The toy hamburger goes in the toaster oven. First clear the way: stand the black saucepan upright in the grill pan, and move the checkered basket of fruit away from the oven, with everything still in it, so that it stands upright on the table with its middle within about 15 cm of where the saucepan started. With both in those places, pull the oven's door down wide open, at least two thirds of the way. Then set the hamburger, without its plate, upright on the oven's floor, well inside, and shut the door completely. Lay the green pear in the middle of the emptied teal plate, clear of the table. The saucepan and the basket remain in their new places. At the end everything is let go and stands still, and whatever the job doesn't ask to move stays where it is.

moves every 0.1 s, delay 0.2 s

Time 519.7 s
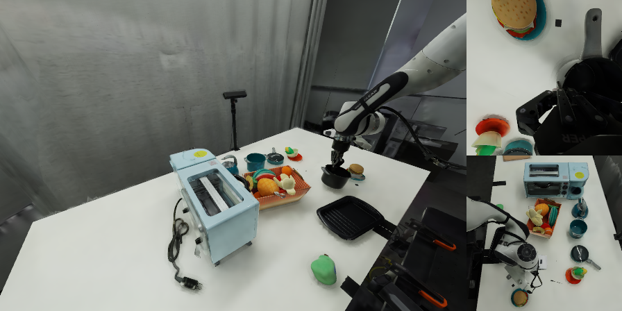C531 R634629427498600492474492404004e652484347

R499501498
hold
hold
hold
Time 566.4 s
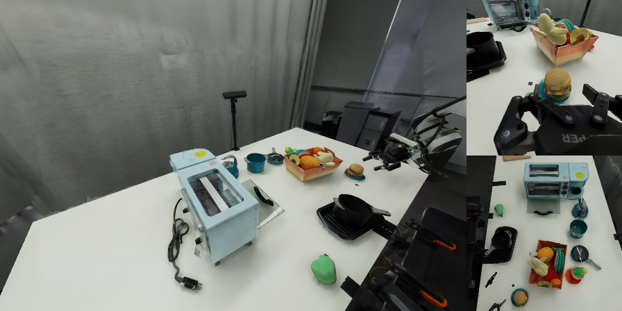C531 R683628435411545503505501600089e699522350

R501497506
R500497506
R500498504
R500500503
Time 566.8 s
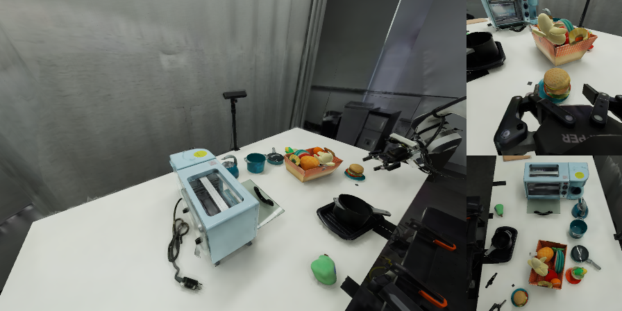C531 R683627436410544504506501600089e699523350

hold
R498501501
R498501500
hold
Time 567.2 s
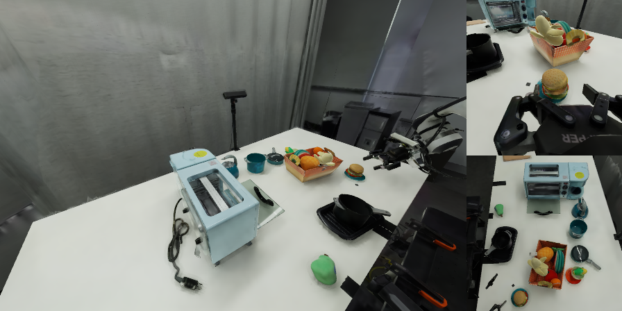C531 R683627437410544506507501600089e699523350

hold
hold
hold
hold
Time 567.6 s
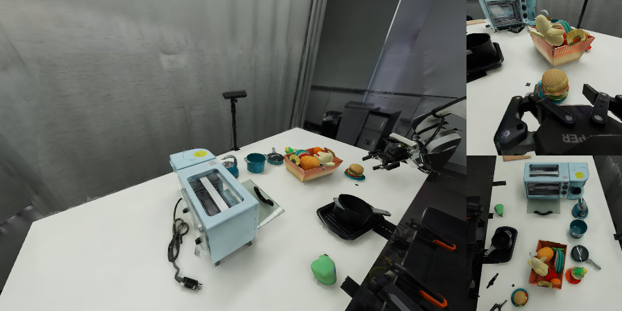C531 R682627437410544505506501600089e698523351

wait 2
R487506500
R474513499
R462520499
R456524499
R455525500
R469517499
R483510498
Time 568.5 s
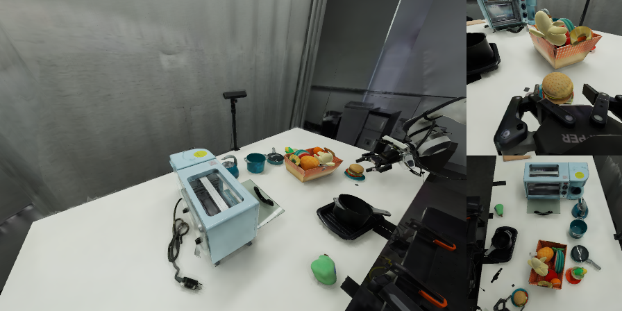C531 R671633437410543504506502600089e695524353

R495503498
hold
hold
hold
